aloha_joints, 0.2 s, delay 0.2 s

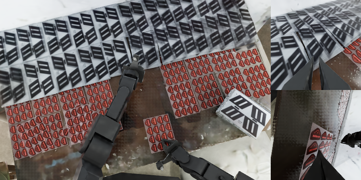R joints -23 42 68 -108 41 25 19, 339 -83 10, 56 55 -62, 44 43 79, 0. L joints 46 1 -29 38 21 6 -29, 688 68 43, 77 -18 -62, -22 -98 1, 15. Camera 178 34 1373, 28 2 -96, 8 -100 0
[0.803, 0.026, -0.507, 0.665, 0.367, 0.101, -0.504, 0.15, -0.398, 0.741, 1.191, -1.887, 0.713, 0.435, 0.334, 0.00]

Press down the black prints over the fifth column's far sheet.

[0.797, 0.014, -0.511, 0.750, 0.363, 0.111, -0.548, 0.20, -0.359, 0.776, 1.215, -1.931, 0.727, 0.441, 0.364, 0.00]
